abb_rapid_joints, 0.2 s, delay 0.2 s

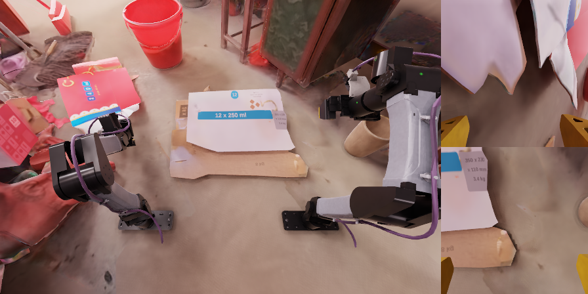R joints -13 78 97 -84 -5 -10, 276 -357 297, 44 0 -90, -2 -100 -1, 93. L joints 22 91 39 11 2 -81, 375 453 67, 71 25 -66, 67 9 74, 67. Camera -125 19 770, 51 1 -86, 1 -100 -1
T_ROB_R: MoveAbsJ [-12.8,78.0,97.1,-83.7,-5.5,-10.1], vmax, fine, tool0;
T_ROB_R: g_MoveTo 93.0;
T_ROB_L: MoveAbsJ [21.8,90.8,38.6,10.8,1.7,-80.6], vmax, fine, tool0;
T_ROB_L: g_MoveTo 67.4;

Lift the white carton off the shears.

T_ROB_L: MoveAbsJ [20.4,95.6,49.2,16.5,6.4,-80.7], vmax, fine, tool0;
T_ROB_L: g_MoveTo 68.0;
